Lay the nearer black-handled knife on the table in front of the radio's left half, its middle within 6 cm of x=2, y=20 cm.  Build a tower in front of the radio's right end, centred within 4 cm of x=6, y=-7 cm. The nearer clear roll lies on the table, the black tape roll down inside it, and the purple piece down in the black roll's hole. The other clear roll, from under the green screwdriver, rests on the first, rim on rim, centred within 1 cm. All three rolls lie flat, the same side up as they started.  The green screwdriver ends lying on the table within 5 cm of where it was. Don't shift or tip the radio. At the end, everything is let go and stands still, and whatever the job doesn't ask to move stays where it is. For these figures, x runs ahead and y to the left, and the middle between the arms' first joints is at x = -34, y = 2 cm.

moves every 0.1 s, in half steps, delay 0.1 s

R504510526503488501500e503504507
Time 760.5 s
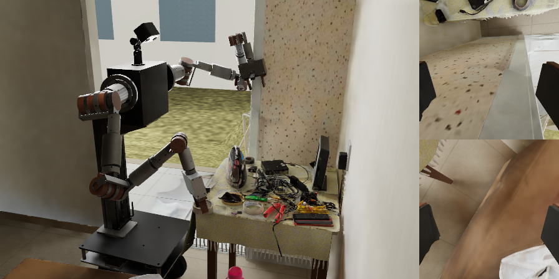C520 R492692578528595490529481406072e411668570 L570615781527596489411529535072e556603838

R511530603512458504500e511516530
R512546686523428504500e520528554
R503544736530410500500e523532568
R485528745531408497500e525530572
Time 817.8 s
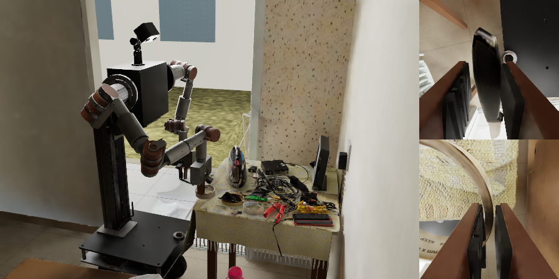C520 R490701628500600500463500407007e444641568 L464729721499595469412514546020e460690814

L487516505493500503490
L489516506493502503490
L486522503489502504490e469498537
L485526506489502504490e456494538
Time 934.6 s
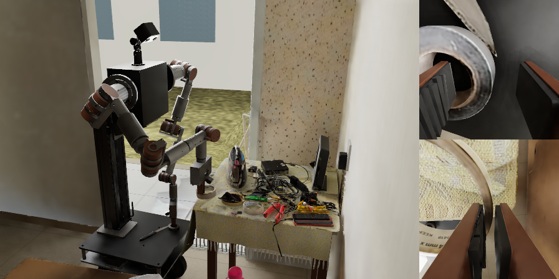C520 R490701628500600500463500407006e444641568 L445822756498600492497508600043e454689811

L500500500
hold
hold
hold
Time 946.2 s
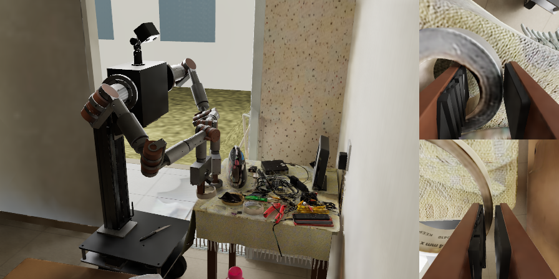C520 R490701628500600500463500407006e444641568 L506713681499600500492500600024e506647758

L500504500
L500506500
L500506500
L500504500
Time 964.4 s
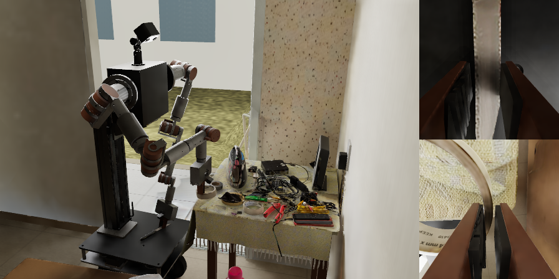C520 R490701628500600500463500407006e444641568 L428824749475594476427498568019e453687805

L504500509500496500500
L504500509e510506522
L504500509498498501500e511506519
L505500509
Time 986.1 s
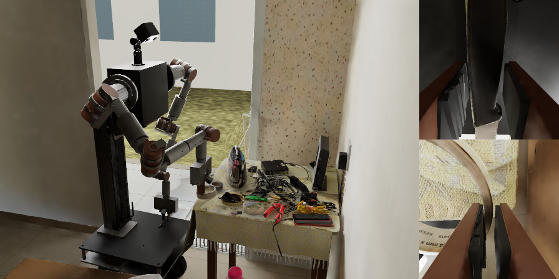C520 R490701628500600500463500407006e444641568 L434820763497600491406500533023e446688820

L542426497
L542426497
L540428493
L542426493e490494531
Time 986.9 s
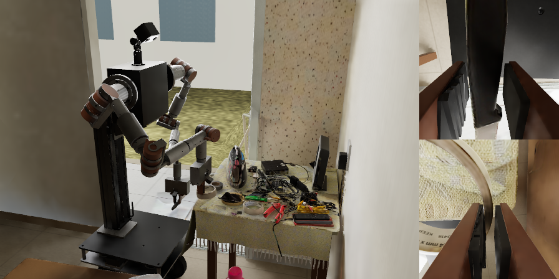C520 R490701628500600500463500407006e444641568 L453787760499600491406502533023e445687839

L541424485498500494500e484496504
L541426485498500494500e480496499
L538426482496498495500
L540426483496500495500
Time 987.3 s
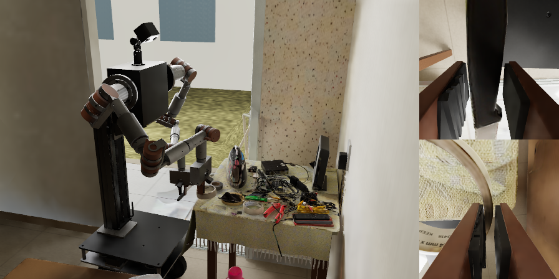C520 R490701628500600500463500407006e444641568 L462771758503599490406506533023e443687840

L540426481496500495500
L542424480498500494500e494502479
L542424480498500494500e493502471
L540426476496500495500
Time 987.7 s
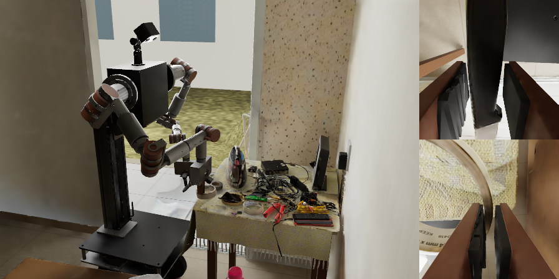C520 R490701628500600500463500407006e444641568 L471754755507599489406510534023e444687837

L543426478495500493500
L542426476495500491500
L541426474496500491500
L543426473496500491500
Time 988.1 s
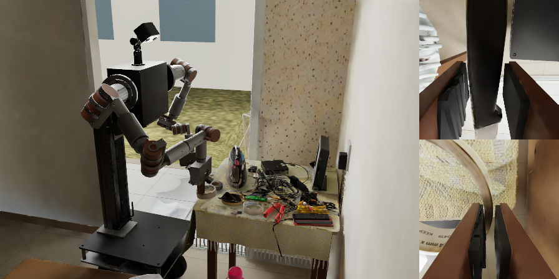C520 R490701628500600500463500407006e444641568 L480738750512598487407516533023e446688830

L543426471495500491500
L543426471495500491500
L544426469496500491500
L544428469496500491500
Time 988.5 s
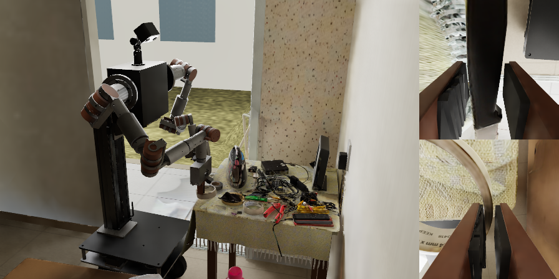C520 R490701628500600500463500407006e444641568 L489722745519597484408523533023e452689819

L549436460494500489500
L553444452494500489500
L538466464497500493500
L523484476498500494500
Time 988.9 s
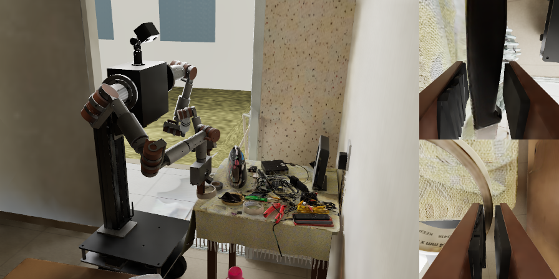C520 R490701628500600500463500407006e444641568 L499709736526595481410531532024e459688807

L520490480498500494500
L520492480498500494500e530500495
L517492483498500494500e531500497
L517496483498500494500
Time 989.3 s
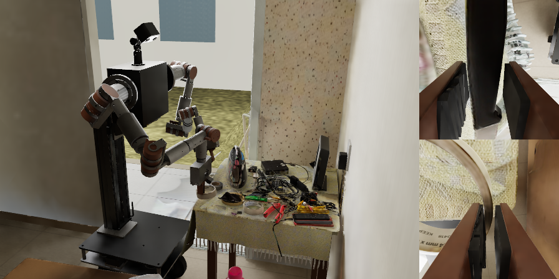C520 R490701628500600500463500407006e444641568 L503707732529593480412534532024e463688803

L516498481498500494500
L515498484
L514500486499498496500
L514500486e522498500
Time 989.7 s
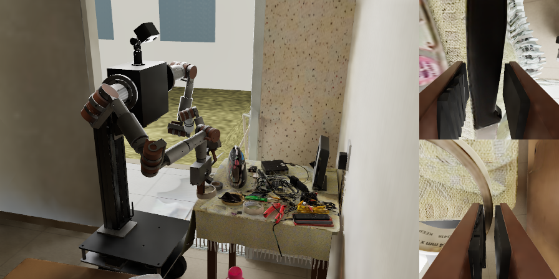C520 R490701628500600500463500407006e444641568 L506707728533592479413538532024e467687802

L512500487499500496500e525498499
L509498490
L508500493
L509500490499500498500
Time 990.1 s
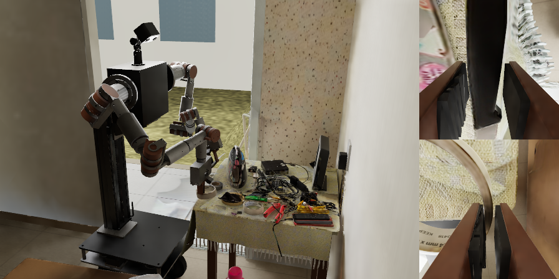C520 R490701628500600500463500407006e444641568 L508707726535591478414540531024e470687802

L507500491
L506500493499500498500
L506500493
L506502493
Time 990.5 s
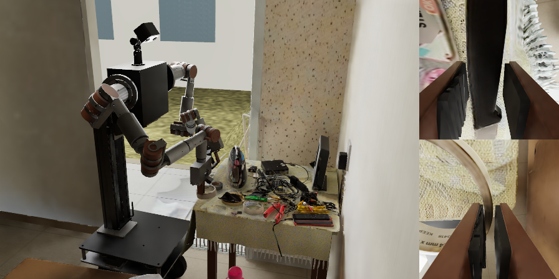C520 R490701628500600500463500407006e444641568 L510707724536591477415542531024e471687801

L507500495499500498500e516500503
L505500496e517500504
L505500496
L504500494499500498500
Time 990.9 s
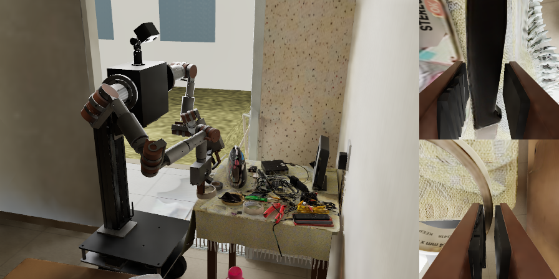C520 R490701628500600500463500407006e444641568 L511707723536590477415542531024e473687801

L502500495
L503500497
L505500496
L503500497499498498500
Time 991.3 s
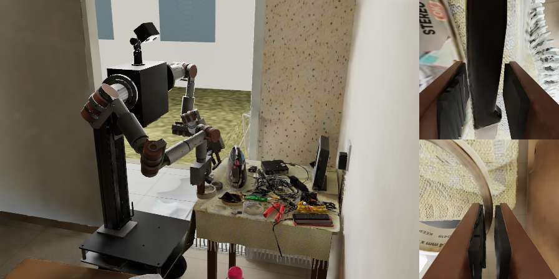C520 R490701628500600500463500407006e444641568 L512707722537590477415543531024e474687800

L503500497
L503500497
L503500497
L503500497
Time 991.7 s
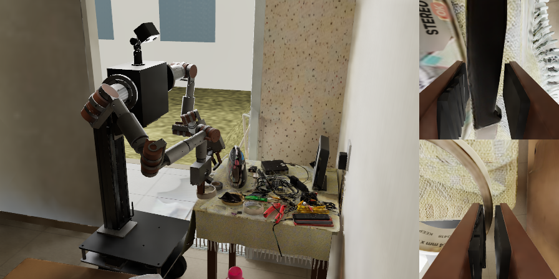C520 R490701628500600500463500407006e444641568 L513707721538590477416544531024e474686800

L503500497499500498500e512500504
L503500497e512500504
hold
hold
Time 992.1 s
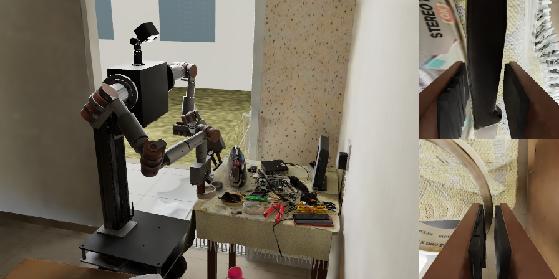C520 R490701628500600500463500407006e444641568 L513707721539589477416544530024e475686800

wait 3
L502504499
L504508499
L504510499
L504508499
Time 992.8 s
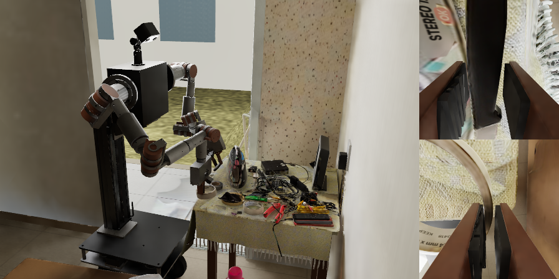C520 R490701628500600500463500407006e444641568 L513708720539589476416545530024e476686800

L502508499
L502506499
L502506499
L502506499
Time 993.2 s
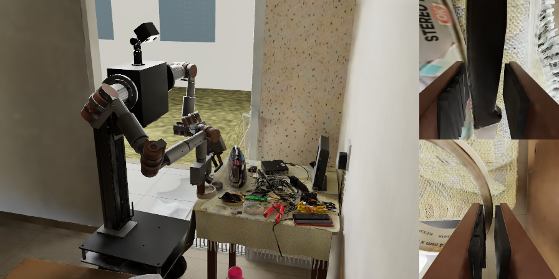C520 R490701628500600500463500407006e444641568 L514709720539589476416545530024e476686801

L503506501
L502504499
L502504499
L502504499
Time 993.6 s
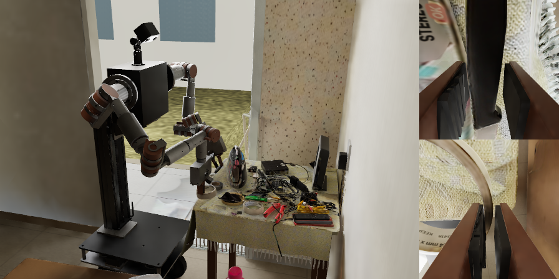C520 R490701628500600500463500407006e444641568 L515710720539589476416545530024e476686801

L500504500
L502504499
L502504499
L502504499
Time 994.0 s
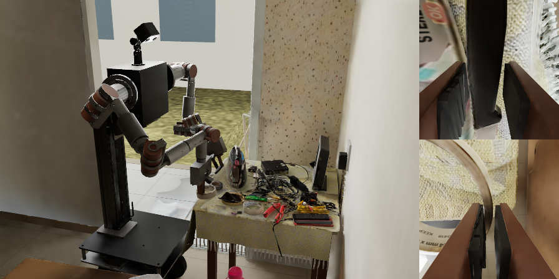C520 R490701628500600500463500407006e444641568 L515711719539589476416545530024e476687802

L502504499
L503504501
L500504500
L500504500
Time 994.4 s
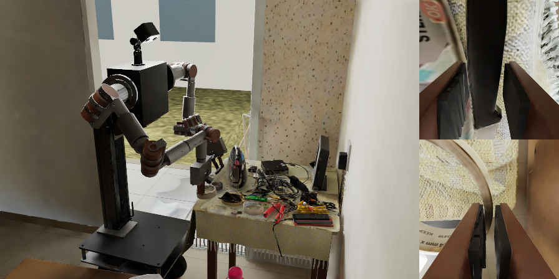C520 R490701628500600500463500407006e444641568 L515712719539589476416545530024e476687802

hold
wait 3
L500502500
L500504500
L500504500
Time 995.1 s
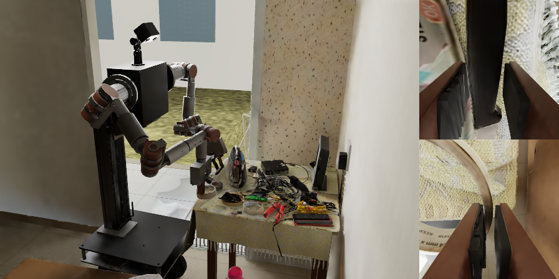C520 R490701628500600500463500407006e444641568 L515713719539589476416545530024e476687802

L500504500
L500504500
L500504500
L500504500
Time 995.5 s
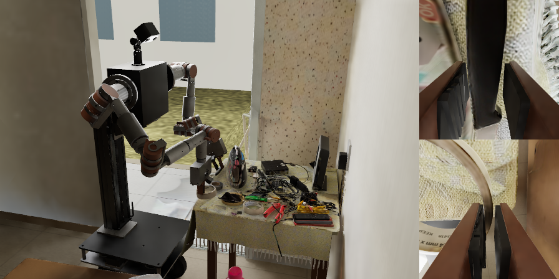C520 R490701628500600500463500407006e444641568 L515713719539589476416545530024e476687803

L500506500
L500504500
L500504500
L500506500
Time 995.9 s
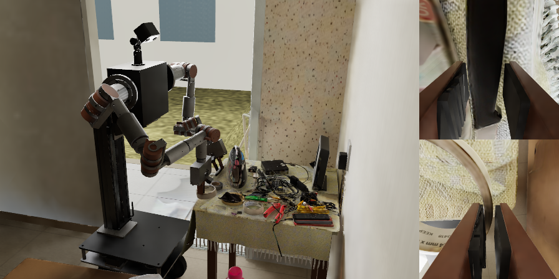C520 R490701628500600500463500407006e444641568 L515714719539589476416545530024e476687803

L500504500
L502504499
L502504499
L500500500
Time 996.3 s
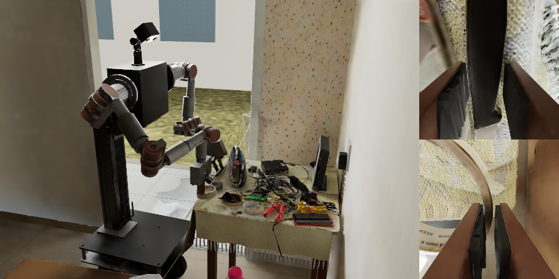C520 R490701628500600500463500407006e444641568 L515715719539589476416545530024e476687803

hold
L500500500
L499498503
L499496503
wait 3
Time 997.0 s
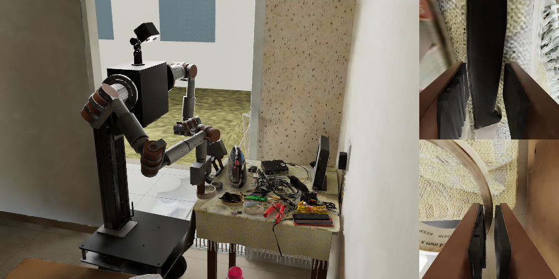C520 R490701628500600500463500407006e444641568 L515715719539589476416545530024e476687804

L500500500500500500514
L500500500500500500513
hold
hold
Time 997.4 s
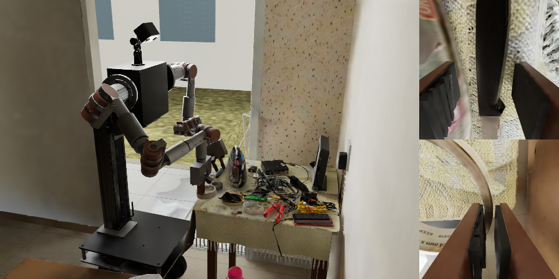C520 R490701628500600500463500407006e444641568 L516714719539589476416545529036e476687804

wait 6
L496496501
L494490502
L494488502
L496488501
